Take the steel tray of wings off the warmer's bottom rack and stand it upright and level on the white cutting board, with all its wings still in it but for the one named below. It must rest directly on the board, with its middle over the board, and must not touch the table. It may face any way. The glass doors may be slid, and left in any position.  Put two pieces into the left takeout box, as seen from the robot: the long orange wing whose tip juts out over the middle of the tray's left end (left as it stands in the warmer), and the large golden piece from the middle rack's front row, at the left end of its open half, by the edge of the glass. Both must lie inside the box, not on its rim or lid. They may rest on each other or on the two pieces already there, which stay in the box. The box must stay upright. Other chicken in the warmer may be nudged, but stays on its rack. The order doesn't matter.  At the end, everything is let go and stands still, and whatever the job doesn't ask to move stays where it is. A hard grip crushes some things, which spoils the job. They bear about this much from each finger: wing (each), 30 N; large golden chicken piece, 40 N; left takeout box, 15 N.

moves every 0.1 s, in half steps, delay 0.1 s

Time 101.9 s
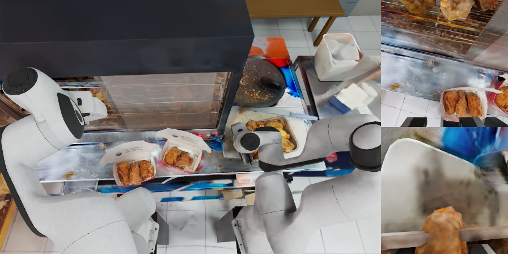C563 R564764362509593536469468590039e625634299 L413662336496598519596499526024e476629223

R504504499
R504504499
R504504499498502500495
R500500500500500500495
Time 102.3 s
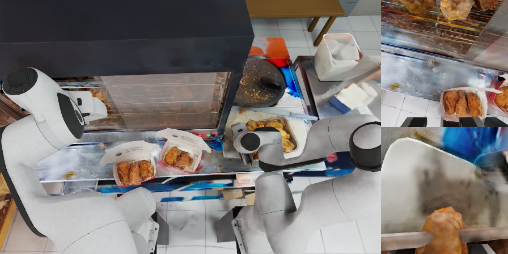C563 R564764362508593536469468590038e625634299 L413662336496598519596499526024e476629223

R500500500500500500494
R500500500500500500495
R500500500500500500495
R500500500500500500507
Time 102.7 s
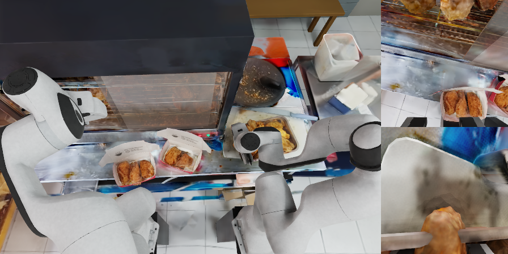C563 R564764362508593536469468590036e625634299 L413662336496598519596499526024e476629223

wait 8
R498492498
R497484495
R495476493
R496468491
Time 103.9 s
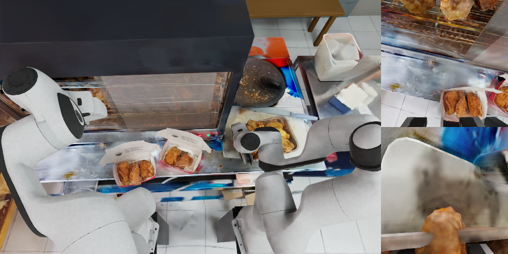C563 R564764363508593536469468589036e625634299 L413662336496598519596499526024e476629223

R494458487496500499500
R493452482492498499500
R493444480486494497500
R494440479480492496500
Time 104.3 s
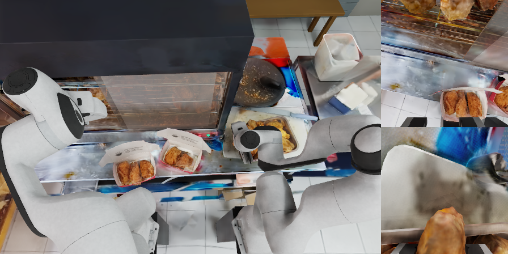C563 R563760362508593535471469590035e623631296 L413662336496598519596499526024e476629223

R500434476472490495500e391408441
R509432475467488494500e410422427
R521432471461486493500
R530436467457486492500
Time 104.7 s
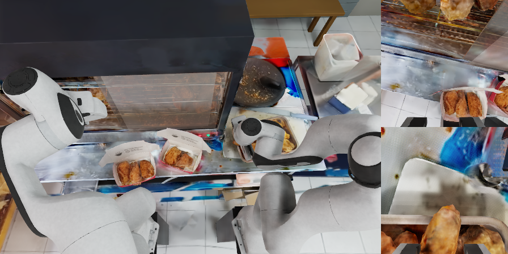C563 R563751361509597521469482593033e616624289 L413662336496598519596499526024e476629223

R530446469462486495500
R500500500500500500500
R500500500500500500500
R498506500
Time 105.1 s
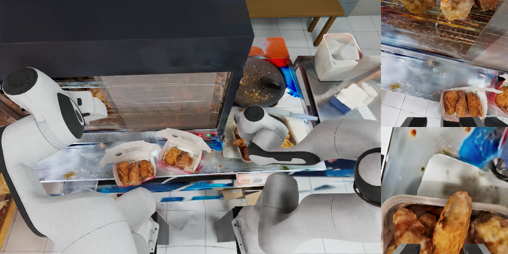C563 R567746359512599508467496594033e615622282 L413662336496598519596499526024e476629223

hold
R496500497
R494498497e500500502
R494498499e500500502
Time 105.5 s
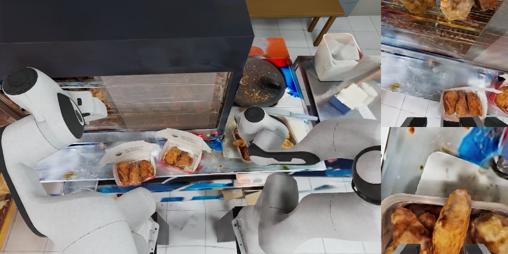C563 R567746359512599509467496594033e614621282 L413662336496598519596499526024e476629223

R492504497508502499513
R491508496516506503513
R489514494528510505508
R490520490535512508500
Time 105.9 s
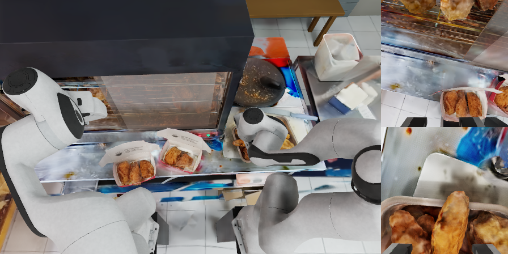C563 R566746359512598512468492595046e614621283 L413662336496598519596499526024e476629223

R494526487537514509500
R499528486537516511500
R498528489533516510500
R493526493531514510500
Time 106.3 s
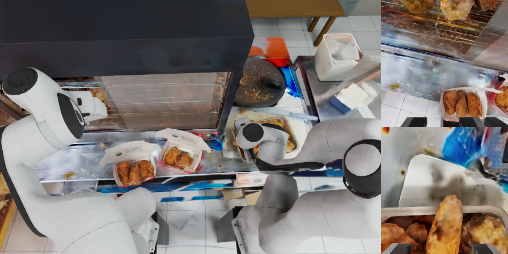C563 R565750358511595530475473593046e610619284 L413662336496598519596499526024e476629223

R490524500523510510500
R491520504517508509500
R492518509513506508500e528522523
R496516513509504506500e526522525
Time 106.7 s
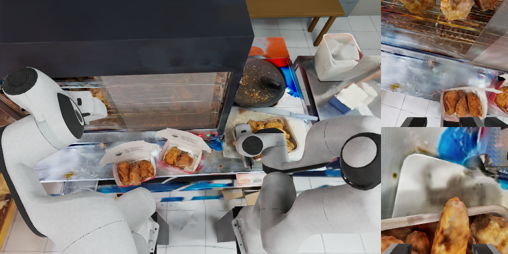C563 R564754357510591540480463591046e610620288 L413662336496598519596499526024e476629223

R497516516507502505500
R497516516505502505500
R496510513503500505500
R496506511e516514511
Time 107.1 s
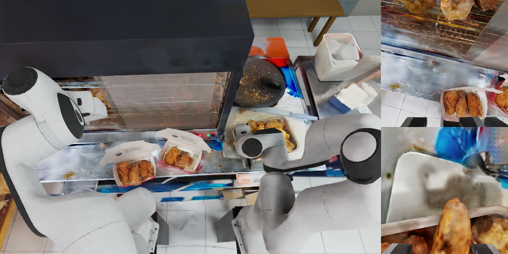C563 R564756358510591541481461590046e612622291 L413662336496598519596499526024e476629223

R496504509
R497502508
R497502506
R497502504
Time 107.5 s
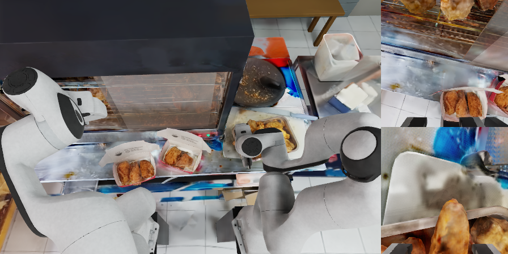C563 R564756358510591541481461590046e613622292 L413662336496598519596499526024e476629223

R495502503
R495502503
R496500501
hold
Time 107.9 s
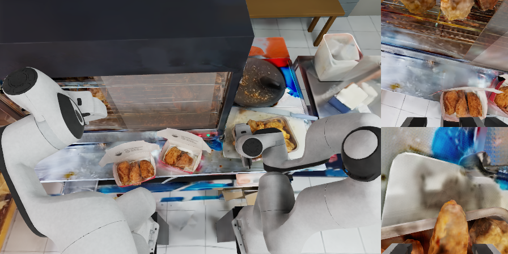C563 R564756359509590542482460590046e614623292 L413662336496598519596499526024e476629223

hold
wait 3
R506504503
R507510505
R507514507
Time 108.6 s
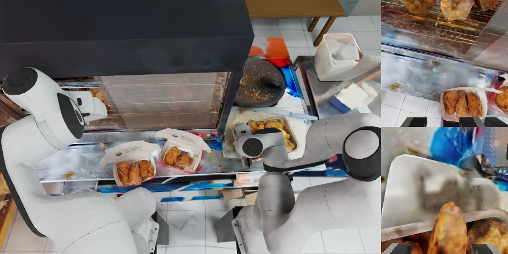C563 R564757359508590542482460590046e614624293 L413662336496598519597499526024e476629223

R504516509
R500514510
R498514510e511514520
R498514510e509512520
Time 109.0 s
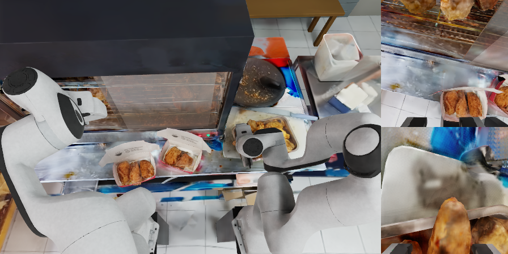C563 R565759360509590542482460590046e616625294 L413662336496598519597499526024e476629223

R499514508
R499514508
R499516508
R501518508
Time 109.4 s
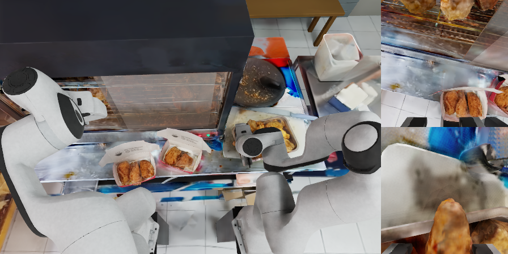C563 R565760361508590542482459590046e617627297 L413662336496598519597499526024e476629223

R501518506
R501518506
R501520504
R502516500
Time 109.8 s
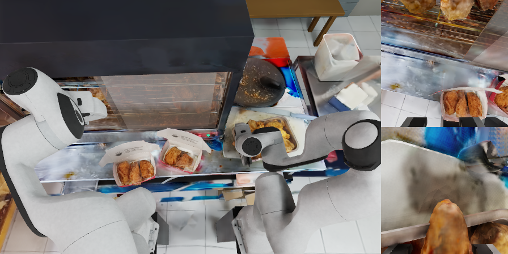C563 R565762363508590543481459589046e619629299 L413662336496598519597499526024e476629224

R502514498e504508511
R501510496e501504508
R500500500500500500500
hold
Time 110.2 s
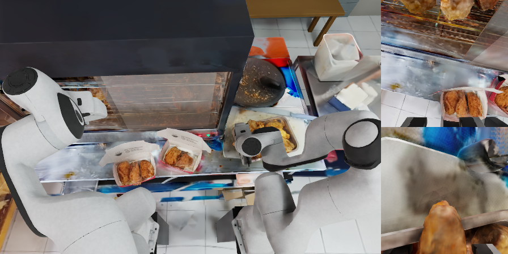C563 R565763363508590543481459589046e620630300 L413662336496598519597499526024e476629224

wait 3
R500502498
R500502498500500500496
R500504498
R500506498
R500506500
R500504500
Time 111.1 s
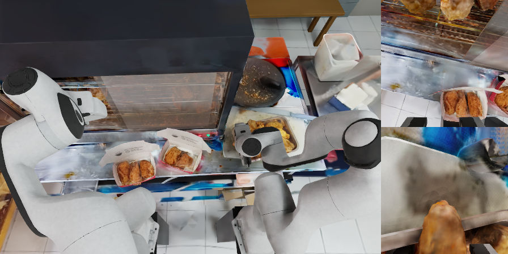C563 R565763363508590544481458589042e619630300 L413662336496598519597499526024e476629224

R500504500
R500504500
R500504500
R500504500
R500504500500500500495
R500504500500500500495
R500504498e495498505
Re495498505
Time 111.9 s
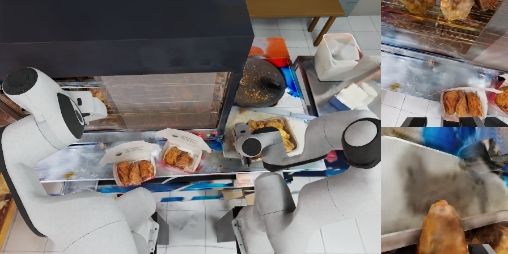C563 R565763363508590544481458589040e619630300 L413662336496598519597499526024e476629224

hold
hold
R500504498498500500495
R500504498498500500507
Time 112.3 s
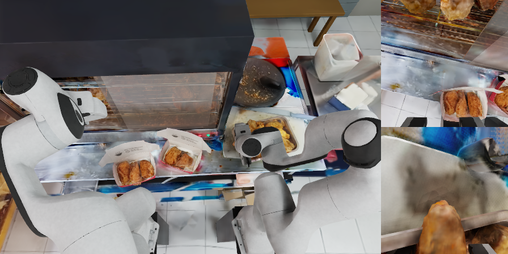C563 R565763363508589544481458589040e619630300 L413662336496598519597499526024e476629224

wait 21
R501496496
R499488494
R497480491
R498472489
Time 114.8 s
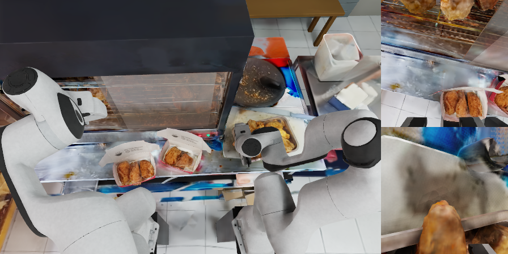C563 R565763363508589544481458589040e619629300 L413662336496598519597499526024e476629224

R496464487496500499500
R495460483492498499500
R496454479484496497500
R498452475479492494500
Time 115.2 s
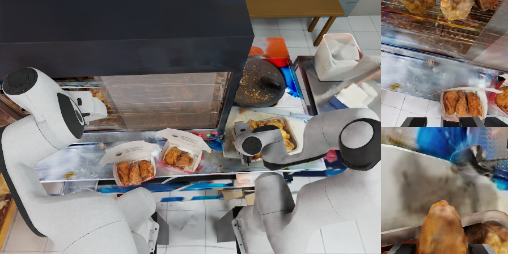C563 R564760364507590543482458589040e614626299 L413662336496598519597499526024e476629224

R503448474471486491500
R509448471467484490500
R512470468470484488500
R518490467475486483500e255448482
